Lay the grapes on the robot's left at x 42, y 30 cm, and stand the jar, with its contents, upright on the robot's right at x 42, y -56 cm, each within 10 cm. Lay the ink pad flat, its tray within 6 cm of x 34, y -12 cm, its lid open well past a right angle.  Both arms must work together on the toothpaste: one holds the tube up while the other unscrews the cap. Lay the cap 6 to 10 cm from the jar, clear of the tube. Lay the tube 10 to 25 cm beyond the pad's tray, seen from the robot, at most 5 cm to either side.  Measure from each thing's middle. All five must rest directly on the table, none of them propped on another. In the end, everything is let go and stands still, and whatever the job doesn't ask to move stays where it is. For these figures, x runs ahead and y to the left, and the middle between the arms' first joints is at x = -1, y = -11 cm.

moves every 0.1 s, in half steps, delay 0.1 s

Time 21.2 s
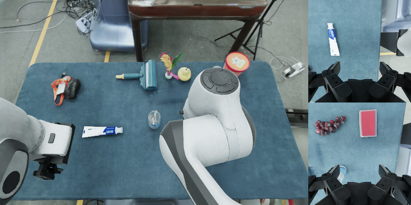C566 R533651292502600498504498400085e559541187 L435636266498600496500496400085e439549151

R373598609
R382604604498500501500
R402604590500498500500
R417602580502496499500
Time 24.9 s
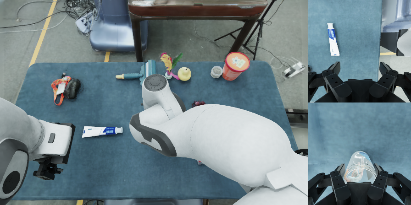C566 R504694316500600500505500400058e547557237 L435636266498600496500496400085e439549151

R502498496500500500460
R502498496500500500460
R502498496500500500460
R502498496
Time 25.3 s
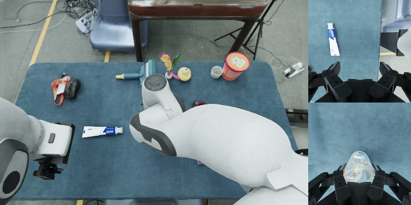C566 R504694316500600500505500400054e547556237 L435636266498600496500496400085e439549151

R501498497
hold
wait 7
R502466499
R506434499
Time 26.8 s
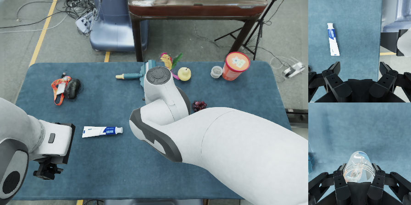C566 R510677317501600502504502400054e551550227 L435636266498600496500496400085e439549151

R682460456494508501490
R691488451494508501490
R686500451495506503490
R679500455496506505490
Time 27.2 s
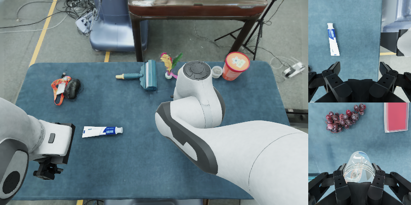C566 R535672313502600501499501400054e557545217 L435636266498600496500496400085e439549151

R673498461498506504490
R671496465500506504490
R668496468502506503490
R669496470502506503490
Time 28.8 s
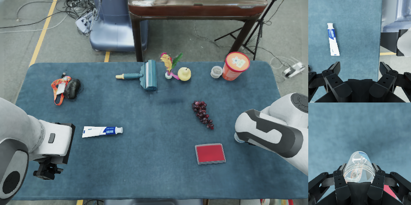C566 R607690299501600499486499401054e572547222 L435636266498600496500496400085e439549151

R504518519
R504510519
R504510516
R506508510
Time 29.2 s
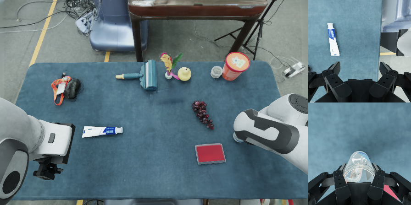C566 R607692300501600500487500401054e573549224 L435636266498600496500496400085e439549151

R505506504
R503504501
hold
R498498497
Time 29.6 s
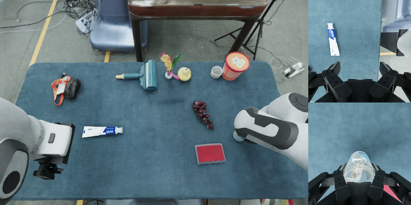C566 R608693301500600499487499401054e574550226 L435636266498600496500496400085e439549151

R498496497
R498496497
R498496497
R498496497
R498496497
R498496497
R498496497
R498496497500500500531 L529510514
R498496497500500500531 L554518527
R498496497500500500531 L599532549
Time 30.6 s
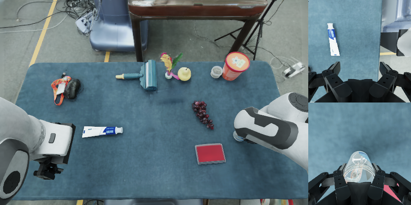C566 R608693302500600499487499401058e574550226 L435636266498600496500496400085e439548152

R498498497500500500523 L633544564
R497468495500500500514 L655554575
R497438495500500500506 L664558582
R499388494 L663560584
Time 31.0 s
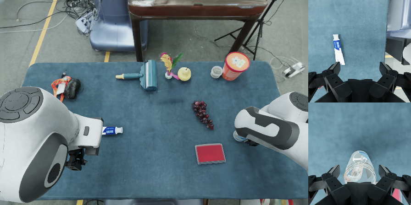C566 R608691302500600500487500401085e573549224 L453641274497600498499498400085e439545161

R502348492 L662560587496496498500
R534350462 L662560587495496496500
R564368434 L663560589495496496500
R586416412 L663560589495496496500
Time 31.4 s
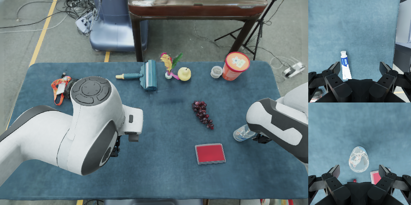C566 R610670300499600500488500401085e571544209 L479650286497600498499498400085e443542183

R592460399 L664560590496496498500
R574492412 L663560591
R554506430 L661562592
R529508458 L664564593
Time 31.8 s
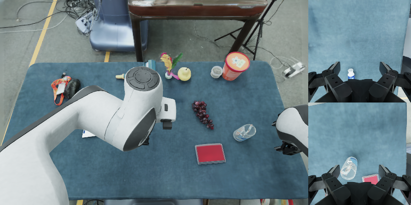C566 R622664287499600501486501401085e570542199 L502657296498600497499497400085e448544205

R515506478498496497500 L665564595
R507504489 L665568595
R507504492 L662572594
R507504492 L651578587497492502500
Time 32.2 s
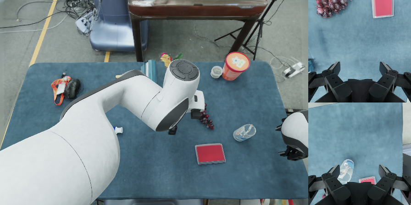C566 R623664285498600501486500401085e570541197 L522664306499600497499497400085e455552223

R507504492 L640582584497486502500
R506504494 L606570569497458499500
R505502497 L578558557499434498500
L554544545501416497500
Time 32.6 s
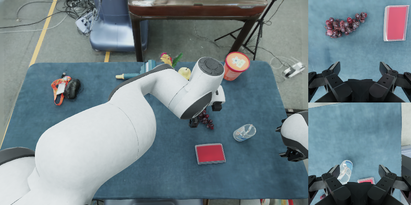C566 R623664284499600500488499401085e570541197 L542674315501600496510496401085e464565237

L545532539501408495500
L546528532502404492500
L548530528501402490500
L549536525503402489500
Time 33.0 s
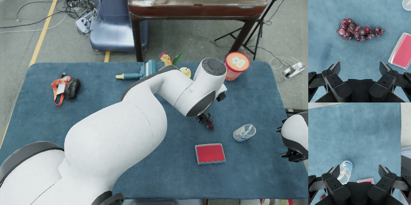C566 R624664284500600500488500401085e570541197 L548679320504600499552497415085e469571240

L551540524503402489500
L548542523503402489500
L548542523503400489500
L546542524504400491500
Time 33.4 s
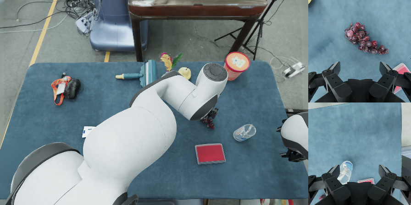C566 R624664284500600500488500401085e570541197 L554684323509600504586494449085e475574240

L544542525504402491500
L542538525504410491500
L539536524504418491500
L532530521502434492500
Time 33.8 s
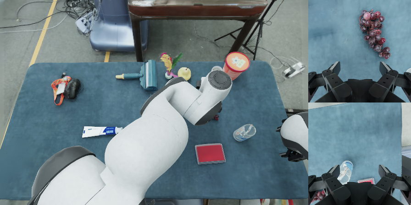C566 R624664284500600500488500401085e570541197 L559689325509599510599492494085e481578239

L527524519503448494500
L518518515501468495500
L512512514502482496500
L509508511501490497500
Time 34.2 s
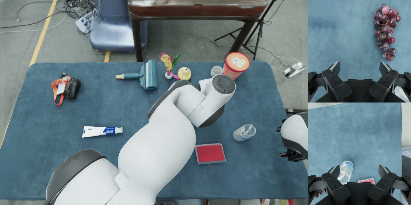C566 R624664284500600500487500401085e570541197 L562692327509599513598489517085e485581238

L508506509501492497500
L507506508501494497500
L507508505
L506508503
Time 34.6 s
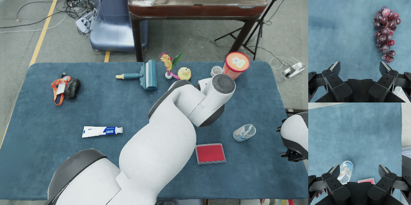C566 R624664284500600500487500401085e570541197 L562692327509599513597489520085e485582238

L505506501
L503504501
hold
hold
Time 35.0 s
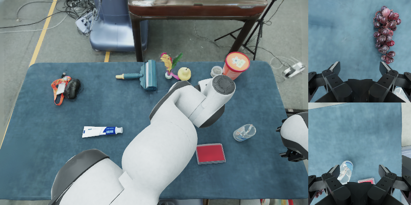C566 R624664284500600500487500401085e570541197 L563693328509599513597488521085e486583238

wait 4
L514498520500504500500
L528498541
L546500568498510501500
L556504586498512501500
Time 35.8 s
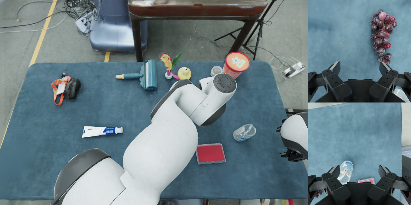C566 R624664284500600500487500401085e570541197 L565692330510598514597487521085e487586239

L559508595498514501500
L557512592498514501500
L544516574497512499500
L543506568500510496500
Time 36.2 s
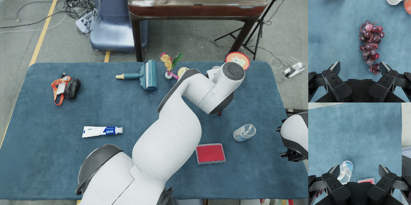C566 R624664284500600500487500401085e570541197 L571693340507599512598491516085e490601244

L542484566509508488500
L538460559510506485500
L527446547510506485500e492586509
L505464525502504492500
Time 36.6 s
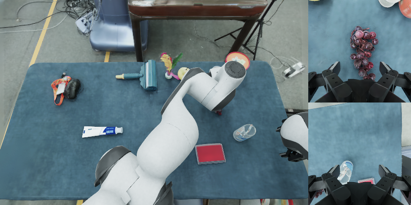C566 R624664284500600500488500401085e570541197 L577696346510598515598488514085e492620247

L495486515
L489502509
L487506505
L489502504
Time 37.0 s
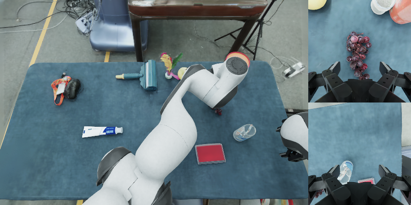C566 R624664284500600500488500401085e570541197 L578693348512598516598486513085e491625247

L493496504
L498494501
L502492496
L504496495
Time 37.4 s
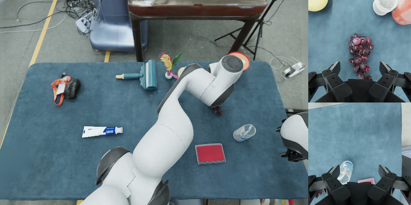C566 R624664284500600500488500401085e570541197 L577693349513598515598485512085e490627248

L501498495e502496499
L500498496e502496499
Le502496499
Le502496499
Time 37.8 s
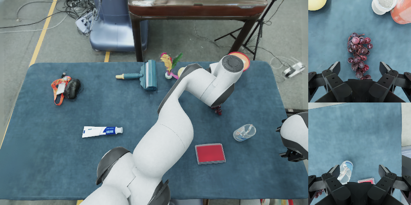C566 R624664284500600500488500401085e570541197 L577693348514598514598485512085e490627248

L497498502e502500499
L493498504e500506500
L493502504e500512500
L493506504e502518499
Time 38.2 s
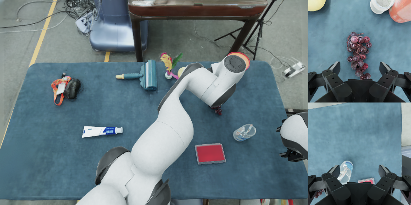C566 R624664284500600500488500401085e570541197 L578692348513598515598486510085e490624248

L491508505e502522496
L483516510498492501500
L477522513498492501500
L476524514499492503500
